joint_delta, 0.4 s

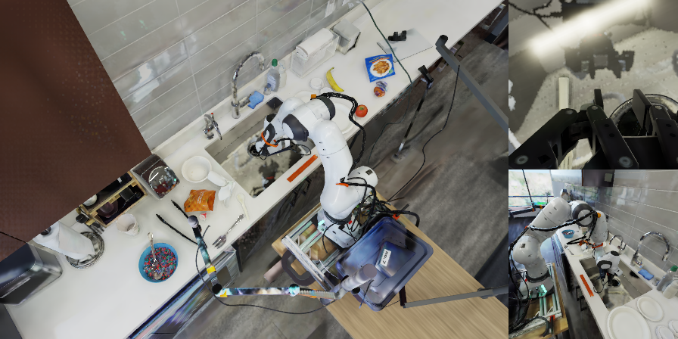R joints -5 46 -2 -123 9 169 6, 522 -72 53, 0 1 -100, 38 93 1, 35. Camera -145 622 1713, 34 -30 -89, -65 -76 0

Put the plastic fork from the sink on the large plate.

R448530493583491446454501
